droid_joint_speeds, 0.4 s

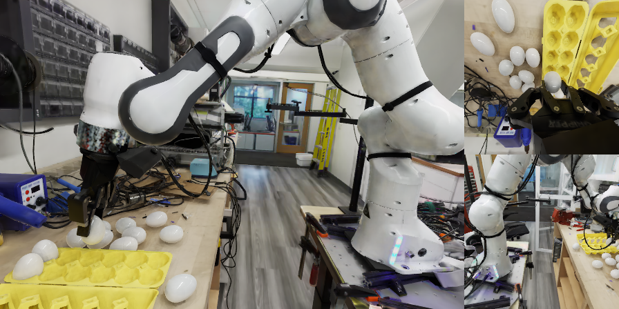R joints 12 31 0 -103 -4 147 10, 694 150 110, 21 1 -98, -8 100 0, 44. Camera 391 575 366, 4 -98 -20, -100 -5 6

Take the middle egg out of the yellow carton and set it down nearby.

[0.01, 0.00, -0.01, 0.00, 0.01, 0.00, 0.00, 0.96]
